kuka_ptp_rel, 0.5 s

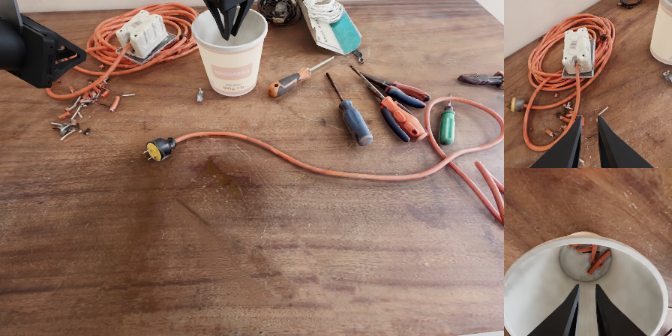R joints -102 0 110 -64 -113 -14 73, 647 66 105, 7 5 -100, 71 -71 1, 16. L joints 94 -76 -104 123 74 22 -35, 554 305 122, 77 -21 -61, -42 -87 -24, 16. Torso joints 140. Base. Camera 219 26 340, 50 -1 -87, 0 -100 0

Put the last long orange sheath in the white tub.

R: PTP_REL {A1 -5.18, A2 3.41, A3 -1.96, A4 -4.89, A5 -1.74, A6 -1.81, A7 2.55}
R: GRIP(17.1)
L: PTP_REL {A1 -4.68, A2 4.04, A3 3.02, A4 0.00, A5 6.26, A6 10.21, A7 -7.41}
L: GRIP(17.9)
SET_base({forward 0.0, left 0.0, turn_left 0.16})
